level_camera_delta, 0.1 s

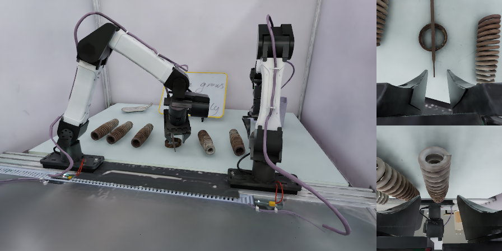R 273 352 807, -4 96 -26, 99 0 -15, 74. L -40 346 769, -7 74 67, 99 -2 13, 35. Camera 403, 0 36 93, 100 0 0

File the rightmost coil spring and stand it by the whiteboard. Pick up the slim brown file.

R498518498500499500500 L494533493497499504499
